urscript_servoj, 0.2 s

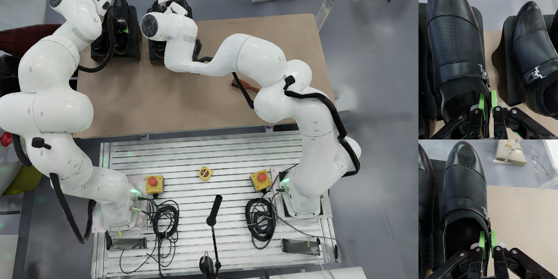R joints 37 38 16 -69 -53 109 63, 644 56 176, 57 -31 -76, -6 -94 33, 6. L joints -14 7 12 -113 -32 138 22, 666 330 175, 34 -35 -87, -9 -94 34, 7. Camera -182 0 1147, 32 -1 -95, -6 -100 -1
servoj([0.6406, 0.6702, 0.2726, -1.1988, -0.9330, 1.9048, 1.0954]) # right
rq_move(236) # right
servoj([-0.2375, 0.1147, 0.2144, -1.9803, -0.5620, 2.4135, 0.3794]) # left
rq_move(234) # left

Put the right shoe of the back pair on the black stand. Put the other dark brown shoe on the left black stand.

servoj([0.6387, 0.6750, 0.2708, -1.2147, -0.9385, 1.9196, 1.1103]) # right
rq_move(255) # right
servoj([-0.2386, 0.1297, 0.2128, -1.9874, -0.5777, 2.4322, 0.3944]) # left
rq_move(255) # left
